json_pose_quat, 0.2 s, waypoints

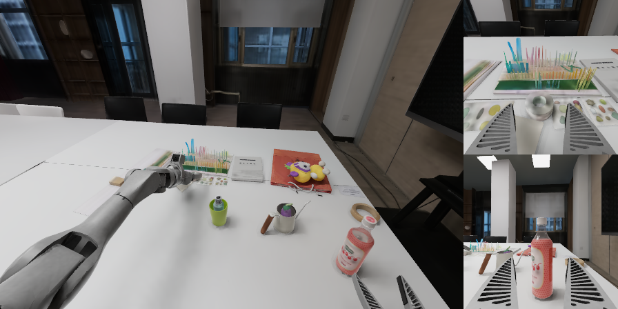R 287 -341 121, 100 -5 9, -5 -100 0, 99. L 820 230 54, 83 -13 -55, -16 -99 0, 98. Base. Camera 43 25 618, 87 0 -50, 0 -100 1
{"right": {"position": [0.287, -0.341, 0.121], "rotation": [0.017, 0.675, -0.016, 0.737], "gripper": 0.099}, "left": {"position": [0.820, 0.230, 0.054], "rotation": [0.037, 0.877, -0.070, 0.475], "gripper": 0.098}, "base": [0.000, 0.000, 0.000]}

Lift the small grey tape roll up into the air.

{"right": {"rotation": [0.016, 0.675, -0.016, 0.737], "gripper": 0.100}, "left": {"position": [0.822, 0.230, 0.056], "rotation": [0.038, 0.876, -0.069, 0.476], "gripper": 0.100}}
